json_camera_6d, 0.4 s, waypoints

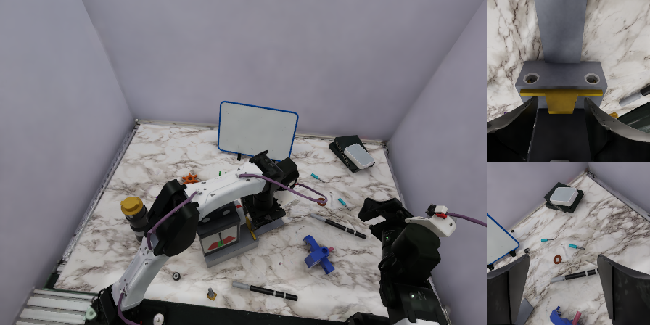R 367 132 661, 42 -57 71, 77 63 5, 87. L 27 179 794, 3 61 79, 41 72 -57, 57. Camera 810, 3 -63 -78
{"right": {"position": [0.367, 0.132, 0.661], "rotation": [0.483, -0.526, -0.700, 0.771, 0.635, 0.054], "gripper": 0.087}, "left": {"position": [0.027, 0.179, 0.794], "rotation": [0.913, -0.337, 0.230, 0.407, 0.716, -0.566], "gripper": 0.057}}

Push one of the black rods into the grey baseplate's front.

{"right": {"position": [0.367, 0.131, 0.661], "rotation": [0.483, -0.526, -0.700, 0.771, 0.635, 0.054], "gripper": 0.087}, "left": {"position": [0.026, 0.180, 0.794], "rotation": [0.913, -0.333, 0.237, 0.408, 0.716, -0.566], "gripper": 0.020}}
